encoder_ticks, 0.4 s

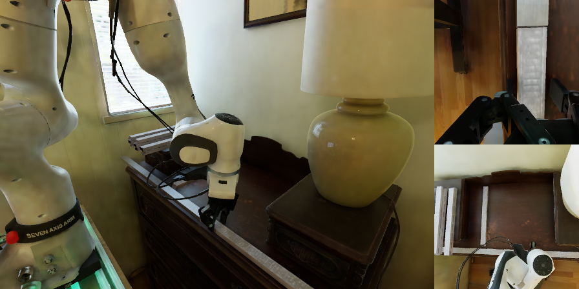R joints -44 15 15 -151 11 162 51, 361 -175 7, 0 14 -99, 100 -1 0, 47. Camera 5 -563 463, 64 69 -35, 73 -68 -1
1552,2222,2217,325,2175,3895,2632,47

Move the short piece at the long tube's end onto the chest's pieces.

1551,2228,2215,329,2177,3894,2629,46
